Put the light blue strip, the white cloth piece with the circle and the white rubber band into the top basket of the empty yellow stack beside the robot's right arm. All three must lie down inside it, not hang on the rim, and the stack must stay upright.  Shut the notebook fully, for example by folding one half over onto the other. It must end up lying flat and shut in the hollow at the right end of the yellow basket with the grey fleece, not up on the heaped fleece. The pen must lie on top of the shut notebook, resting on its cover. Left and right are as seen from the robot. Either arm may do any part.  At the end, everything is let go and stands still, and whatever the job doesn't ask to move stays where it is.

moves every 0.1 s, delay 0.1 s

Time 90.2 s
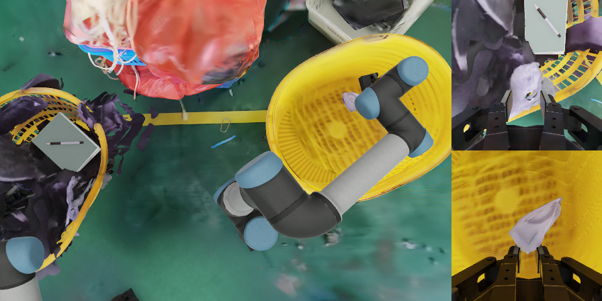C584 R630807327500600500480500598018 L364755250514598515568480571035

R520617495
R515614491
R509603489
R505585488
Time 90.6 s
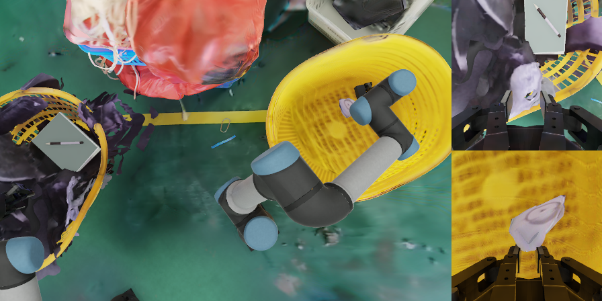C584 R635834326500600500480500598012 L364755250514598515568480571035

R502563490500500500488
R500541492500500500494
R499525494
R499514496
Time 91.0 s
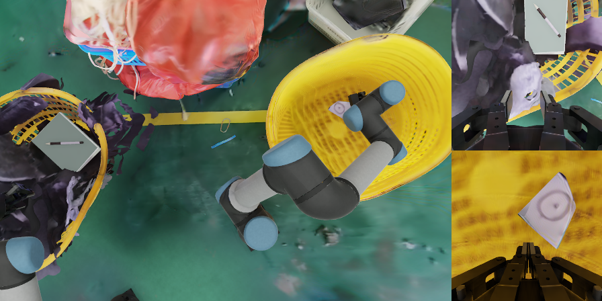C584 R636848324500600500480500598001 L364755250514598515568480571035

R499508497
R499505498
R499504498
R499503499
